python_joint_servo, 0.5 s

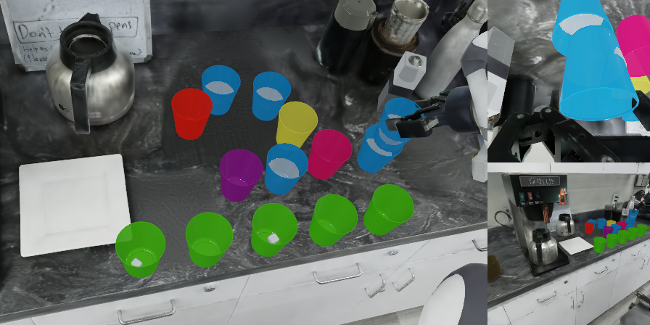R joints -36 24 -3 -98 48 130 -94, 633 -363 175, 54 26 -80, -43 90 1, 74. Camera 178 164 854, 49 -26 -83, -24 -96 15
arm.servo_j([-0.624, 0.427, -0.047, -1.712, 0.836, 2.275, -1.643])
arm.gripper.move(0.074)

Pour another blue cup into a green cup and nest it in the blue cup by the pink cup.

arm.servo_j([-0.641, 0.508, -0.013, -1.726, 0.944, 2.375, -1.731])
arm.gripper.move(0.035)
